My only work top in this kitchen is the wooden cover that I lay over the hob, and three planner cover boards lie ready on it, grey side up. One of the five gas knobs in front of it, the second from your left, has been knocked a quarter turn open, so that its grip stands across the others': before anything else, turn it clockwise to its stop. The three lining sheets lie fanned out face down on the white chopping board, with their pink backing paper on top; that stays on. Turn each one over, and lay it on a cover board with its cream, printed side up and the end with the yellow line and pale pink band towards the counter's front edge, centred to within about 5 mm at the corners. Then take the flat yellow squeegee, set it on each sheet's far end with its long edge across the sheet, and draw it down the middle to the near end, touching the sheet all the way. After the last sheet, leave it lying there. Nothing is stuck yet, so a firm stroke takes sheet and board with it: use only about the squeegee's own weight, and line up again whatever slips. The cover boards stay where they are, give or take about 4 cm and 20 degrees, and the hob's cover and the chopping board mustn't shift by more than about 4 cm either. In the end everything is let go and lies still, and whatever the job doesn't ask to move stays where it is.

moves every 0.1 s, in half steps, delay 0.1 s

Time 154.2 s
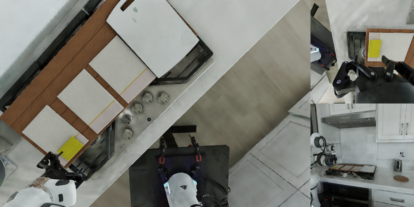C599 R430656172499600498428501569087e531565110

R596460455
R584466465
R578466468
R571472472
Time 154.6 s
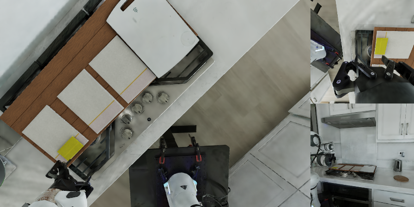C599 R440651166500600498428501569087e538563099

R567474473
R559478478
R552480479
R545482480
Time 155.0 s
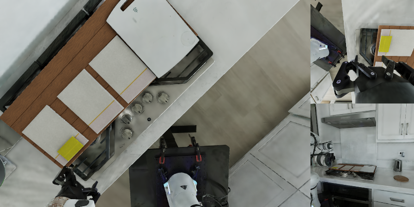C599 R446648163500600499428501569087e542563093

R541484482
R540486483
R538486485
R538486485
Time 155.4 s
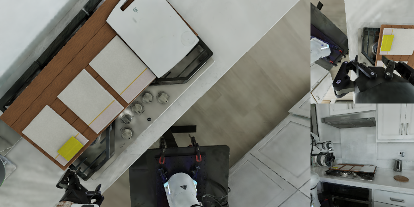C599 R449646162500600499428501569087e544563089

R531488486
R527490487
R523492489
R521494490
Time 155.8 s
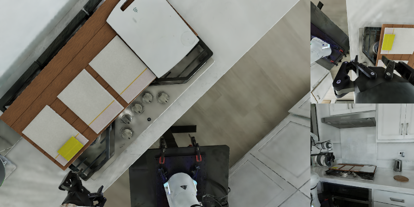C599 R451645161500600499428501569087e545563087

R520494492
R520494492
R516494493
R510494493
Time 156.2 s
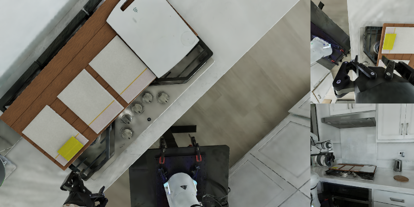C599 R453645160501600499428501569087e546563086

R504498496
hold
hold
hold
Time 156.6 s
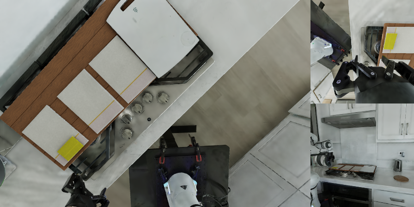C599 R454644159501600499428502569087e547563085

hold
hold
hold
hold
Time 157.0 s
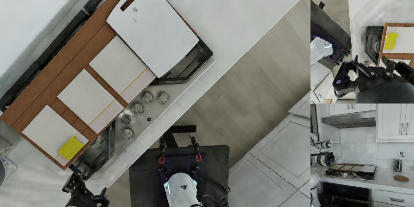C599 R454644159501600499428502569087e547563085

hold
hold
hold
hold
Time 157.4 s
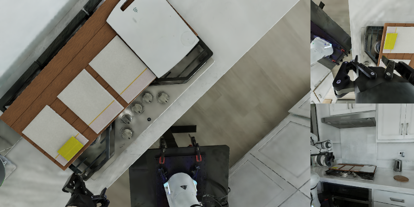C599 R454644159501600499428502569087e547563085

hold
hold
hold
R497498503
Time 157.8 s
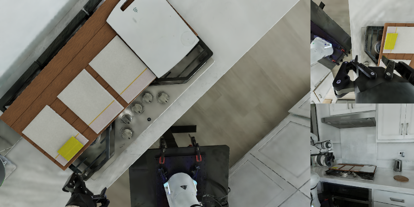C599 R454645159501600499428502569087e547563085

R497496503
done
